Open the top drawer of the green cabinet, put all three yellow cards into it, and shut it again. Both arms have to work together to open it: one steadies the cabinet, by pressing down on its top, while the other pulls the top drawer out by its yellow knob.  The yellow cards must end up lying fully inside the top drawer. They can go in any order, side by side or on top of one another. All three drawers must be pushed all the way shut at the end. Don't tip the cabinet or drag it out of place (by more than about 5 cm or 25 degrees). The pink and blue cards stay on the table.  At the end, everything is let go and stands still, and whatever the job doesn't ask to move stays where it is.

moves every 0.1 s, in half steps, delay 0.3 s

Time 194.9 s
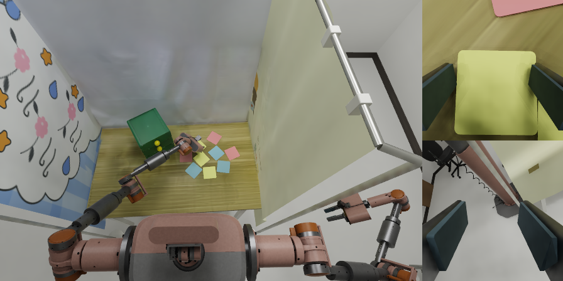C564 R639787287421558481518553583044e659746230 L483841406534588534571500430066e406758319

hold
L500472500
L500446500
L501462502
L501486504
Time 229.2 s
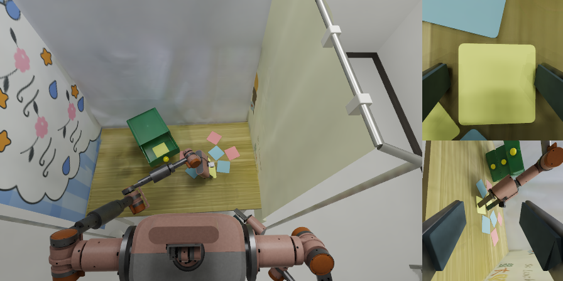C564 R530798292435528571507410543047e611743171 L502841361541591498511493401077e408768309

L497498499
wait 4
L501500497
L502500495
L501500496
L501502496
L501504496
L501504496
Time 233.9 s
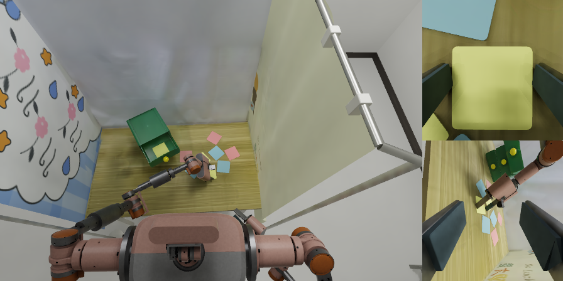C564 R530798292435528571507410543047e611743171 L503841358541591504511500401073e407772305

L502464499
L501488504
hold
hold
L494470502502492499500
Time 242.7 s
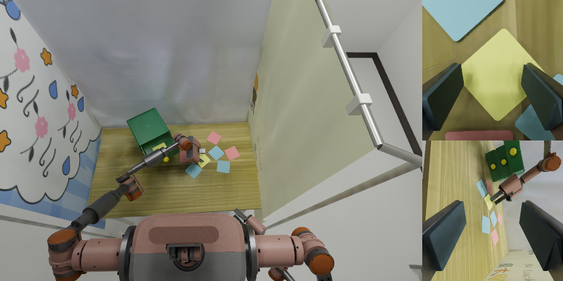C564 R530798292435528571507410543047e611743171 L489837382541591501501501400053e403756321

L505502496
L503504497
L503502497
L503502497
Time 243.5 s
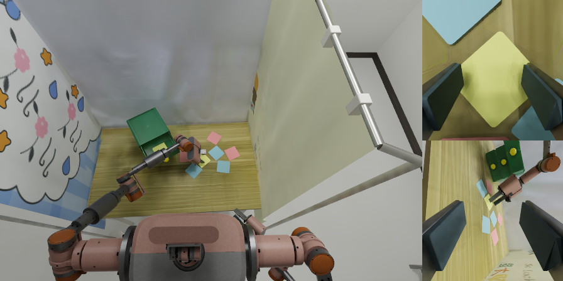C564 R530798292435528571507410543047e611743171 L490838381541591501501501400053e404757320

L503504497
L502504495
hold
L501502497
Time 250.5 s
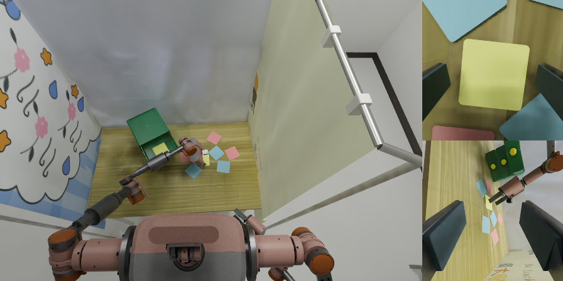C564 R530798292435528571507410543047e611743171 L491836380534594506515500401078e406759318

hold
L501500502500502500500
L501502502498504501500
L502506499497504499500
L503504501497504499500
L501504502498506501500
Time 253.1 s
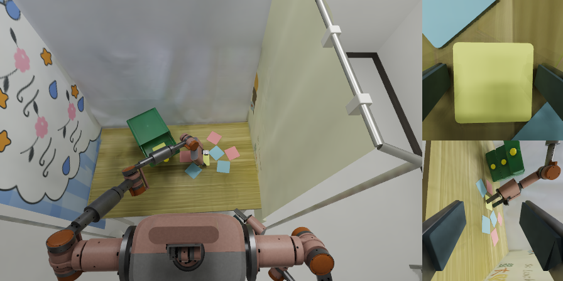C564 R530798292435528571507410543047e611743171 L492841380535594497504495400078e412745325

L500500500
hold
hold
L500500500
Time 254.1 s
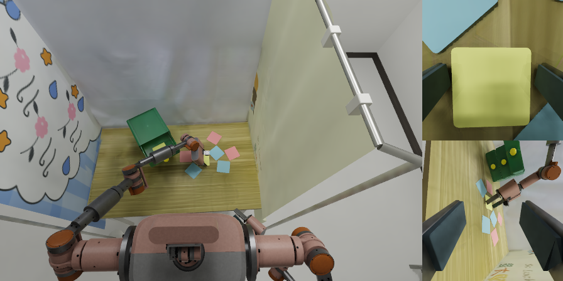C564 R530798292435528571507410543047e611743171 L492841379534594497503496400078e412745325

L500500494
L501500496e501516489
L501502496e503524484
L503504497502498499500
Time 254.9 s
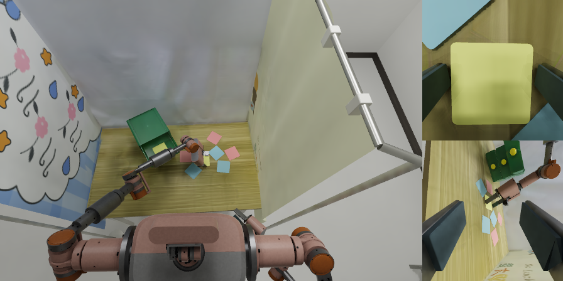C564 R530798292435528571507410543047e611743171 L493841379534594499505497400078e411752322

L501502496
hold
hold
hold
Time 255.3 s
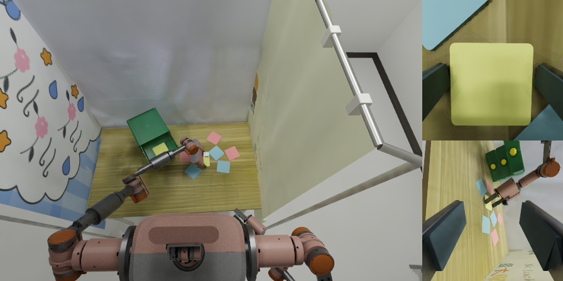C564 R530798292435528571507410543047e611743171 L493841378535594501504500400078e410756319

hold
L500502500
L500500500
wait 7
L500502500
L500502500503500501500
hold
hold
L500500500500500500495
L500500500500500500495
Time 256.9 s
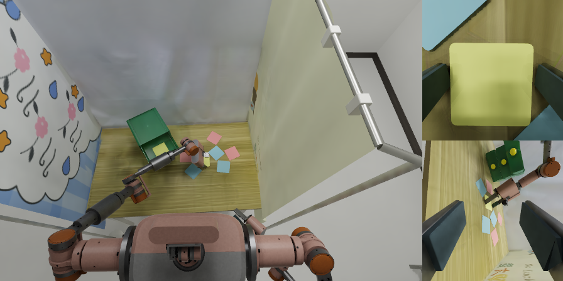C564 R530798292435528571507410543047e611743171 L493842378534594502504500400078e410756319

L498500501502500499495
L501500502502500499495
L498502501500500500495
L500472500500500500508
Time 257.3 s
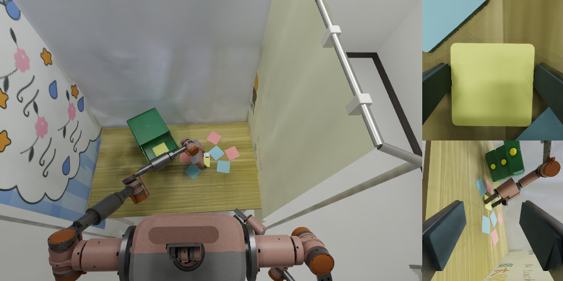C564 R530798292435528571507410543047e611743171 L493842377535594502504500400074e410756319

L500446500
L500464500
L501488502e502506495
Le506506494
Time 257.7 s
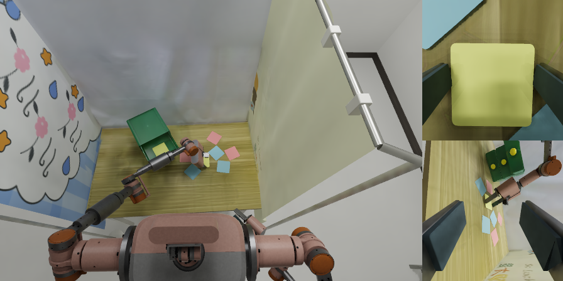C564 R530798292435528571507410543047e611743171 L492837377534594501505499400074e409757319

hold
hold
hold
L498470507500492500500
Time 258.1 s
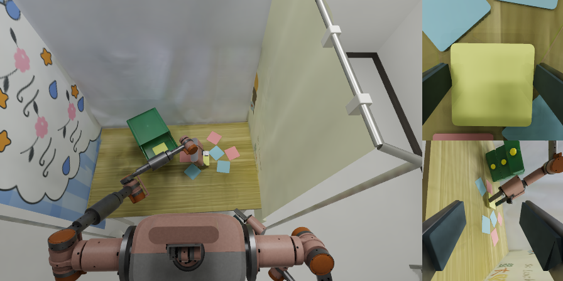C564 R530798292435528571507410543047e611743171 L492835377534594502505500400074e408757319

L498440513501484502500
L492414526503472503500
L485396537501458504500
L480398541501454504500
L478402541501452502500
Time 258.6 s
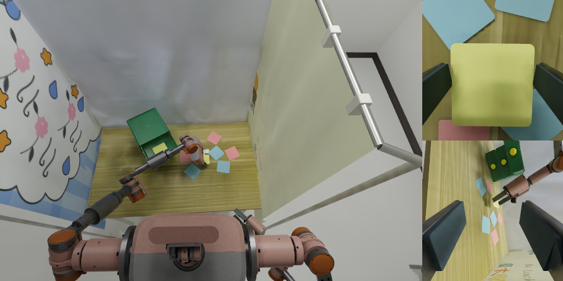C564 R530798292435528571507410543047e611743171 L492825379532594505518499402074e406755321

L471406540501452502500
L464410538501452502500
L454414533501452502500
L447416529503452501500e474466524
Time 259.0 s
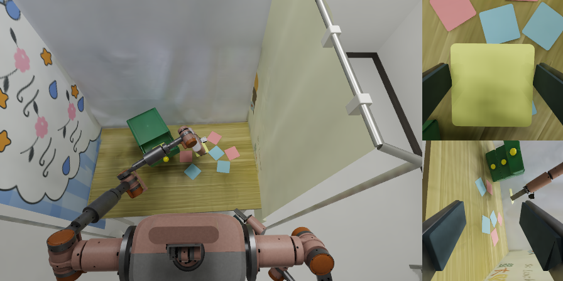C564 R530798292435528571507410543047e611743171 L487807386527595514550499413074e405751324

L431424522504450499500e457476521
L415430517504452501500
L410446502504452501500
L408462491504450499500
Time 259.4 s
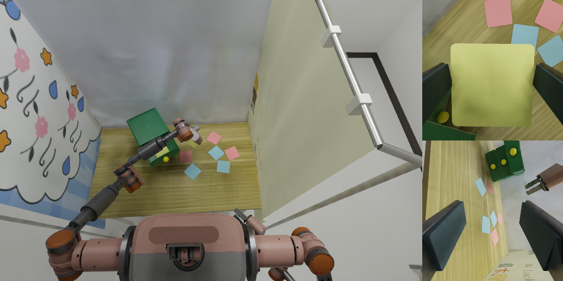C564 R530798292435528571507410543047e611743171 L475787394518595525582500443074e401746327

L414474485504450499500e453512497
L419482481502450499500e456512496
L426490477503452501500
L434496474503452501500
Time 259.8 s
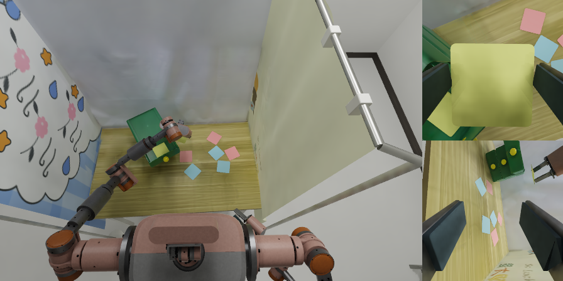C564 R530798292435528571507410543047e611743171 L458779393509595531596500474074e393747328

L437508471503452501500
L439518470500450500500
L443544471500452500500
L448566471500452500500e481542469
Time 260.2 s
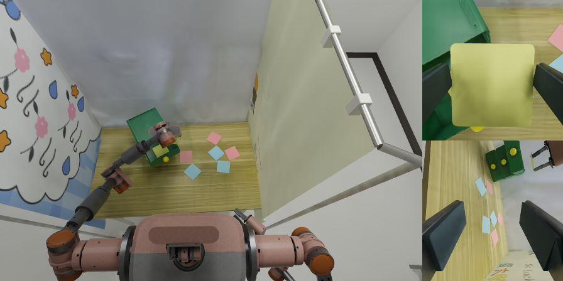C564 R530798292435528571507410543047e611743171 L441778387494594534599500517074e387752325

L462578477500466500500e479540469
L476580485499482503500
L486564490499490503500
L494548494
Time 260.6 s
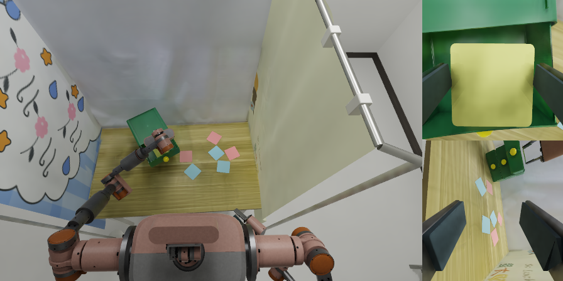C564 R530798292435528571507410543047e611743171 L432787382485594531589499546074e385759320

L497534499
L497526499500498500500
L498512501
hold
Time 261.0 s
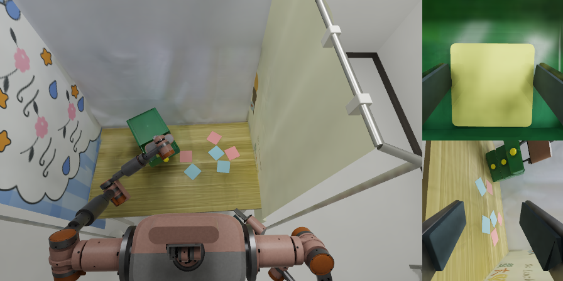C564 R530798292435528571507410543047e611743171 L430800381482594529586500552074e383765316

L500500500500500500514
hold
hold
hold
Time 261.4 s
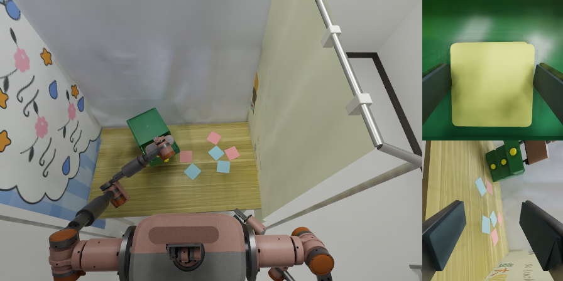C564 R530798292435528571507410543047e611743171 L429801380482594529585500552076e383766315

hold
hold
L500480500
L500460500
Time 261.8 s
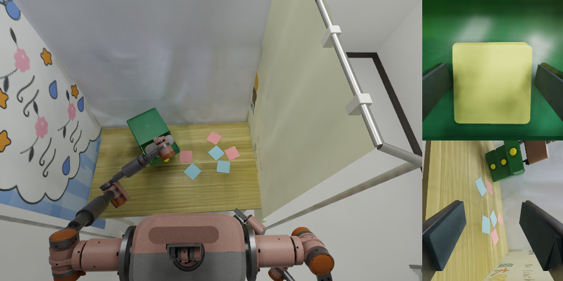C564 R530798292435528571507410543047e611743171 L429801380482594529585500552077e383765315

L500438500
L501420502
L504426499
L507438496
L509458490
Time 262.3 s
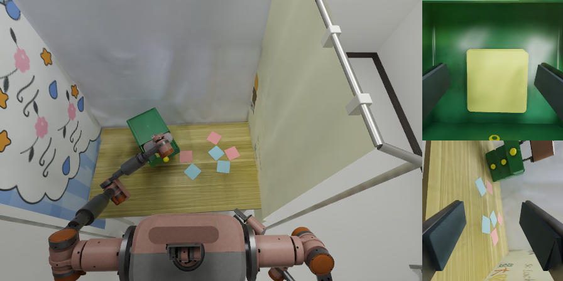C564 R530798292435528571507410543047e611743171 L428791380480594529585501553077e384762318

L511472488
L506486492e494488508
L501496497e489492506
hold
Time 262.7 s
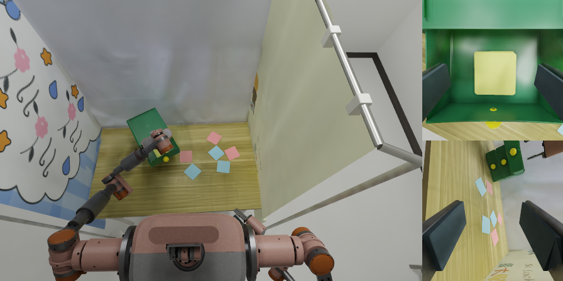C564 R530798292435528571507410543047e611743171 L429781378481594529585501553077e387758321

hold
hold
L516500478503500501500
L529502456504500501500
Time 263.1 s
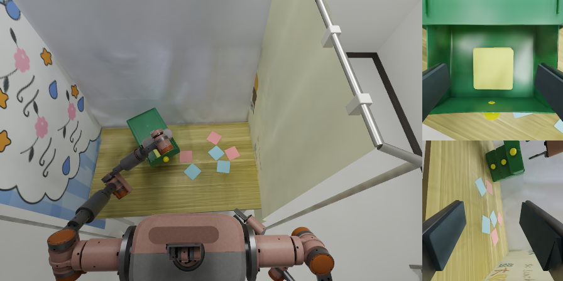C564 R530798292435528571507410543047e611743171 L430780378482594529585500553077e387757322

L541506435507502502500
L548508420508502506500
L554514416506502504500
L556518417505502502500
L533548448
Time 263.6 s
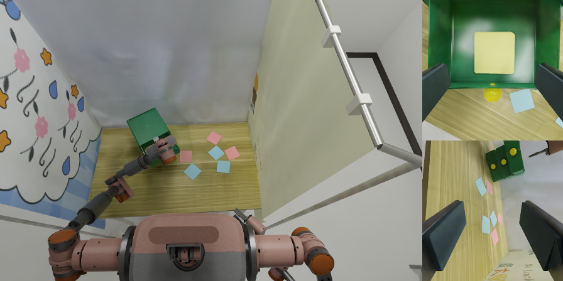C564 R530798292435528571507410543047e611743171 L437781366479592534584500554077e391762318

L512576481
L487562513e483532470
L474536534e483520481
L476518536
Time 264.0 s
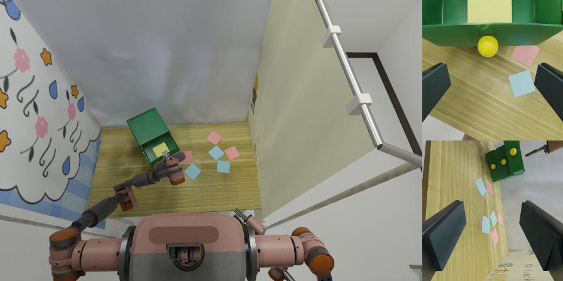C564 R530798292435528571507410543047e611743171 L445789355479591536585498553077e396768313

L479506531
L478502533
L473500539
L469500546e489496504
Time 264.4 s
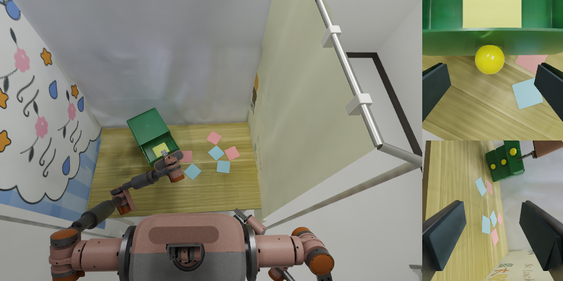C564 R530798292435528571507410543047e611743171 L441795361479591536585499553077e393771310

L467500552e489496504
L466502554
L464500555
L465500552
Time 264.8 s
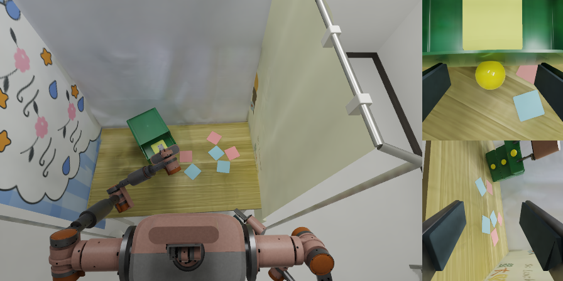C564 R530798292435528571507410543047e611743171 L435795371479591536585499552077e389769312

L466500550
L474500541
L478500533
L483498523
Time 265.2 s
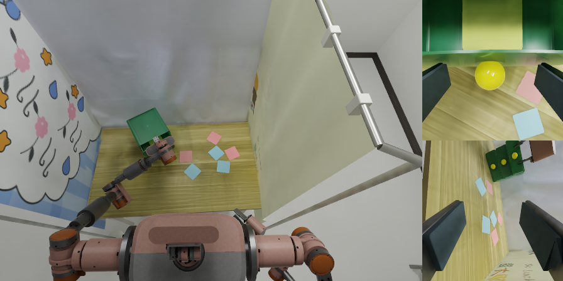C564 R530798292435528571507410543047e611743171 L428795382479591536585499552077e385766314

L487500517
L490500514
L493500511
L496500506
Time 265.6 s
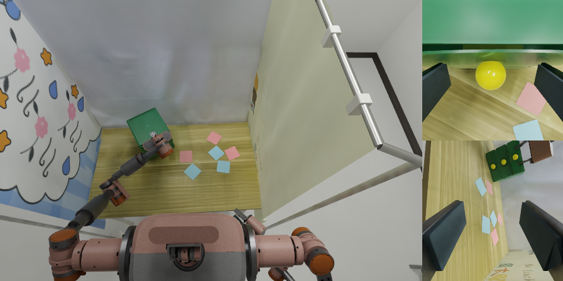C564 R530798292435528571507410543047e611743171 L425795387479591536585499553077e382764316

hold
hold
hold
hold
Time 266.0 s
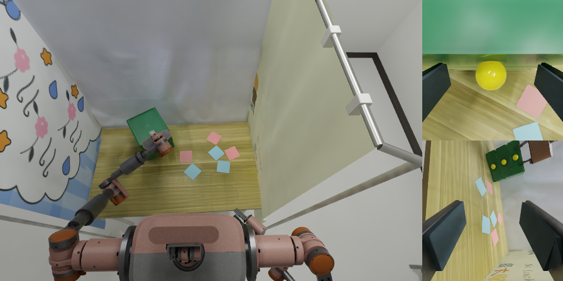C564 R530798292435528571507410543047e611743171 L424795388479591536585499552077e382764317

hold
L509496489501502502500
L517492475
L526480459
L533470448
L534458452
L530452458
L522460471
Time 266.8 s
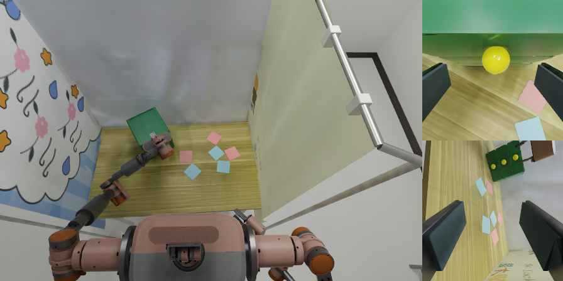C564 R530798292435528571507410543047e611743171 L427791381477590536585500553077e384764316

L517470481
L509484490
L503496497
hold
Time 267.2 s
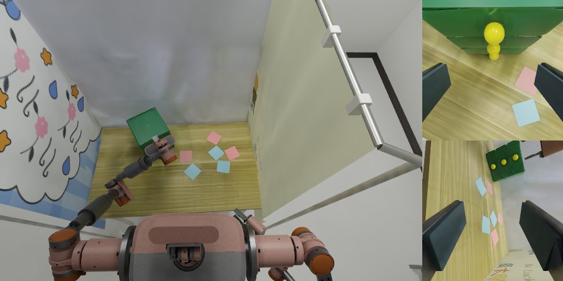C564 R530798292435528571507410543047e611743171 L431784375478591536585500552077e389764317

hold
hold
hold
hold
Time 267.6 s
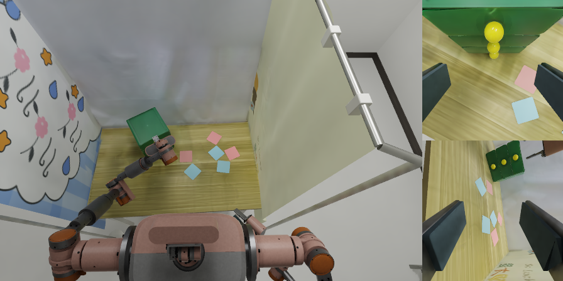C564 R530798292435528571507410543047e611743171 L432783374478591536585500552077e390764317

hold
hold
hold
hold
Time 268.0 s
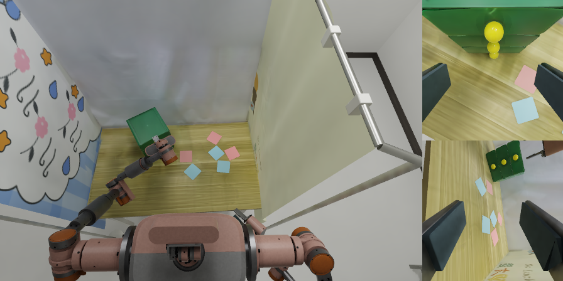C564 R530798292435528571507410543047e611743171 L432783374478591536585500552077e390764317

hold
hold
hold
hold
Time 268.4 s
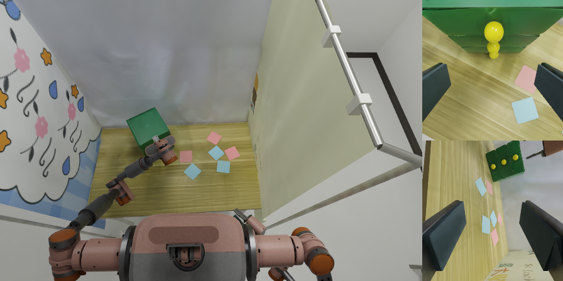C564 R530798292435528571507410543047e611743171 L432783374478591536585500552077e390764317

done
